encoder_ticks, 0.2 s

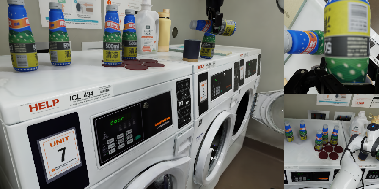R joints -19 28 -26 -59 -7 110 -83, 583 -517 156, 11 -50 -86, -65 61 -44, 64. Camera 202 432 145, 61 -72 -33, -75 -66 5
1836,2362,1751,1372,1970,3300,1107,64

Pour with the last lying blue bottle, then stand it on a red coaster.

1822,2376,1752,1386,1982,3303,1103,24
